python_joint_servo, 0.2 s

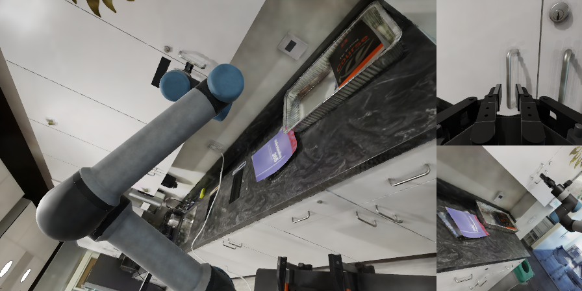R joints -209 -72 97 -205 -25 0, 690 31 780, 81 59 0, 59 -81 0, 20. Camera 57 -530 733, 59 78 -21, 23 -41 -88
arm.servo_j([-3.641, -1.259, 1.693, -3.579, -0.438, 0.000])
arm.gripper.move(0.020)

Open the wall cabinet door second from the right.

arm.servo_j([-3.634, -1.256, 1.687, -3.582, -0.440, 0.007])
